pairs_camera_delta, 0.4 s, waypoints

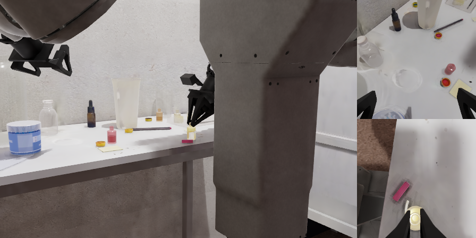R 40 8 1047, -49 84 -25, -62 -14 77, 11. L -316 -119 906, 24 48 84, 95 6 -31, 89. Camera 245, 0 -98 -18

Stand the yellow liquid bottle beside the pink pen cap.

R: position x=+0 y=+1 z=+0 rotation rx=-0.2 ry=-0.3 rz=+0.1 grip=+42 | L: position x=+0 y=+0 z=+0 rotation rx=+0.0 ry=+0.0 rz=+0.1
